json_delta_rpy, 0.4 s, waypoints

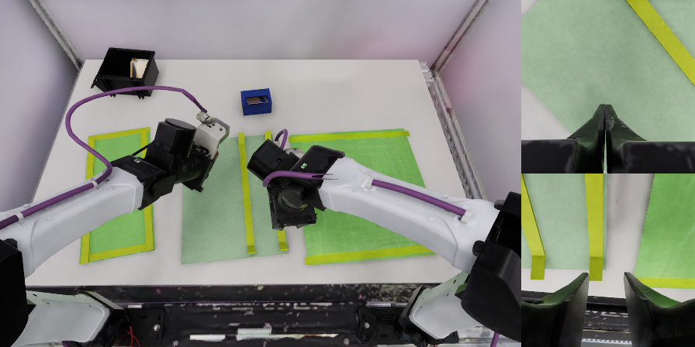R 204 -61 76, 20 3 -98, 12 -99 0, 35. L 333 135 64, 55 -33 -76, -57 -82 -6, 0. Camera 3 8 709, 45 -1 -89, -1 -100 1

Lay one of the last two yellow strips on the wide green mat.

{"right": {"position": {"x": -8.8, "y": 11.0, "z": -4.0}, "rotation": {"roll": -1.1, "pitch": 2.1, "yaw": -1.2}, "grip": 0.44}, "left": {"position": {"x": -6.4, "y": 2.2, "z": 6.2}, "rotation": {"roll": -4.7, "pitch": -0.6, "yaw": 0.8}}}
